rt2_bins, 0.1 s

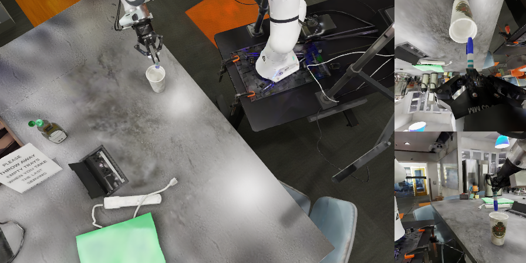R 550 -86 280, -7 75 -65, -100 -5 5, 16. Camera 620 616 1429, -11 -28 -95, -94 33 1

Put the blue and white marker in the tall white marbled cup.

0 128 128 128 128 128 128 255
